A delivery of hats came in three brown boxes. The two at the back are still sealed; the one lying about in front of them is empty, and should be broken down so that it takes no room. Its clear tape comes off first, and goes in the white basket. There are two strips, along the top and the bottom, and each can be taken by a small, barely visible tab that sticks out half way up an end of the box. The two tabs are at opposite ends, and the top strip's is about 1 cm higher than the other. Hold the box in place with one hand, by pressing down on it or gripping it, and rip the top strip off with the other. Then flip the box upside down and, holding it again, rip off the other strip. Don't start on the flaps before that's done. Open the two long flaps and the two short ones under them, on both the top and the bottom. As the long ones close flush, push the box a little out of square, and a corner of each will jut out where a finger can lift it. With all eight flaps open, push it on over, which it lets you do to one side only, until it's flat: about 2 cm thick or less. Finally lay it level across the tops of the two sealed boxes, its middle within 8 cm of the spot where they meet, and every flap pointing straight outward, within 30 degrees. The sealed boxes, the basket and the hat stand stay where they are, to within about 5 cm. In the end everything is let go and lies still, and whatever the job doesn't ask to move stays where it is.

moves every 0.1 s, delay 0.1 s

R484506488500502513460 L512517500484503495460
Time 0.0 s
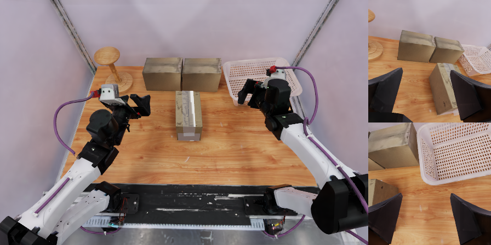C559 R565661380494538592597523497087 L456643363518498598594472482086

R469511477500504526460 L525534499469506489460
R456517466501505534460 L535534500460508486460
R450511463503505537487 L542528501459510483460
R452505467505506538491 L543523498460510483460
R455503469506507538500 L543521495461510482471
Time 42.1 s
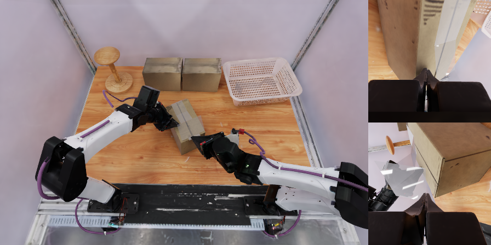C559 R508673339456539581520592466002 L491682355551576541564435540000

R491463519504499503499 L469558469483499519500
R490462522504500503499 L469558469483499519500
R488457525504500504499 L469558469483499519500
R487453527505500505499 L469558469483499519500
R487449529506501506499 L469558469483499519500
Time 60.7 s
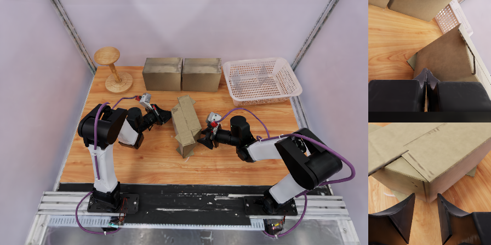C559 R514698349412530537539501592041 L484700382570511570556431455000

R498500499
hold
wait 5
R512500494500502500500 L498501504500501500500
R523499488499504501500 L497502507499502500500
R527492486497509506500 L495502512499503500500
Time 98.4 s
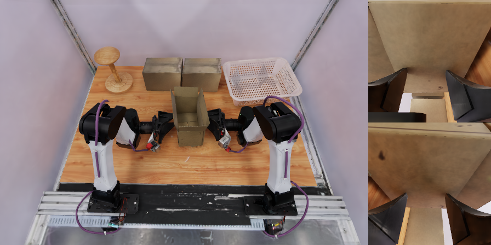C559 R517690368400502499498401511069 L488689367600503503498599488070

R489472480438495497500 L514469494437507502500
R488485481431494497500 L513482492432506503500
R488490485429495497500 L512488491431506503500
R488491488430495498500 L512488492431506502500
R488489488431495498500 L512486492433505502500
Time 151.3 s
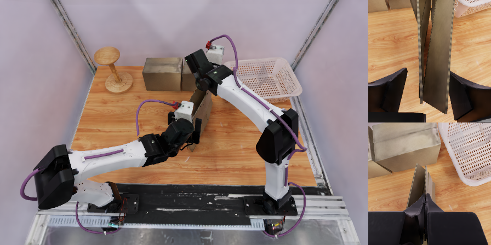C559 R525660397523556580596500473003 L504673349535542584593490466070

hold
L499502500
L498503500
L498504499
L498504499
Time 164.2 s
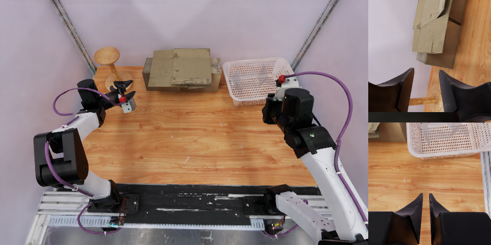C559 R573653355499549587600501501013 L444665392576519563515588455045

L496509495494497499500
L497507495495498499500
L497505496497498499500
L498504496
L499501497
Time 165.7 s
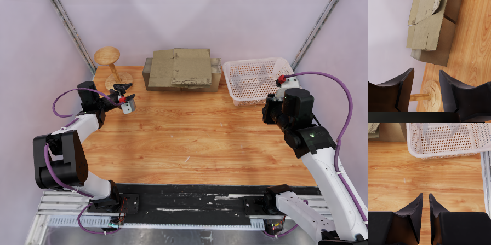C559 R573653355499549587600501501013 L443668391574521563517585451045

hold
hold
hold
hold
hold
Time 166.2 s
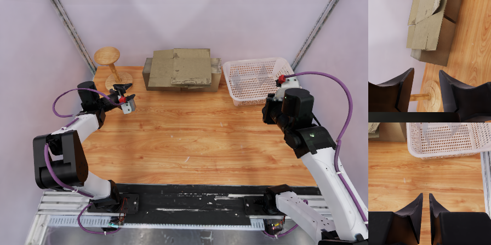C559 R573653355499549587600501501013 L443668391574521563517585451045

done
